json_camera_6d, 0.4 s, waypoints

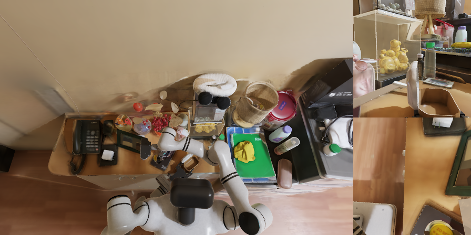R -104 218 1077, -21 43 88, -6 -90 43, 39. L 65 290 1159, 71 -54 44, 69 66 -31, 60. Camera 1190, 0 -42 -91
{"right": {"position": [-0.104, 0.218, 1.077], "rotation": [-0.976, -0.036, -0.216, -0.061, -0.902, 0.427], "gripper": 0.039}, "left": {"position": [0.065, 0.290, 1.159], "rotation": [0.125, -0.526, -0.841, 0.689, 0.656, -0.308], "gripper": 0.060}}

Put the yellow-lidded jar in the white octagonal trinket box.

{"right": {"position": [-0.051, 0.215, 1.062], "rotation": [-0.951, -0.295, -0.096, 0.232, -0.882, 0.411], "gripper": 0.033}, "left": {"position": [0.065, 0.290, 1.158], "rotation": [0.125, -0.526, -0.841, 0.688, 0.656, -0.308], "gripper": 0.018}}
